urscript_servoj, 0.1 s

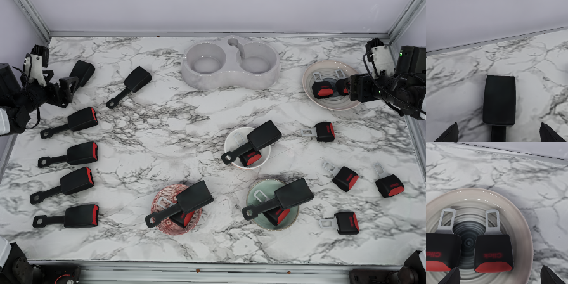R joints -2 111 66 2 -8 -10, 505 -393 80, 73 12 -67, 19 -98 3, 73. L joints 12 118 58 32 24 13, 521 435 71, 87 -24 -43, -27 -96 -1, 78. Camera 1 -6 720, 44 2 -90, 1 -100 -1
servoj([-0.0281, 1.9297, 1.1439, 0.0357, -0.1440, -0.1737]) # right
rq_move(59) # right
servoj([0.2094, 2.0646, 1.0040, 0.5558, 0.4211, 0.2201]) # left
rq_move(45) # left

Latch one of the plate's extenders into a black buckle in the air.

servoj([-0.0338, 1.9743, 1.2528, -0.0782, -0.1917, -0.1859]) # right
rq_move(61) # right
servoj([0.2227, 2.1254, 1.0780, 0.5369, 0.4918, 0.2471]) # left
rq_move(48) # left
